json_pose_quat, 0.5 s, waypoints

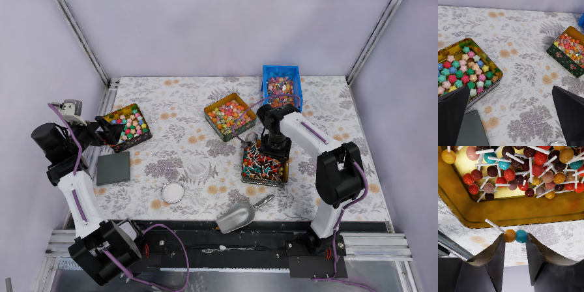R 288 -211 93, -2 -6 -100, 96 -26 0, 24. L 318 377 269, 93 -29 -21, -23 -94 26, 98. Camera -157 3 960, 50 2 -87, 1 -100 -2
{"right": {"position": [0.288, -0.211, 0.093], "rotation": [0.019, 0.795, 0.606, -0.024], "gripper": 0.024}, "left": {"position": [0.318, 0.377, 0.269], "rotation": [0.176, 0.778, -0.013, 0.603], "gripper": 0.098}}

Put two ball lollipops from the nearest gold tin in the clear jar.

{"right": {"position": [0.283, -0.212, 0.099], "rotation": [0.016, 0.797, 0.603, -0.025], "gripper": 0.018}, "left": {"rotation": [0.175, 0.777, -0.013, 0.604]}}
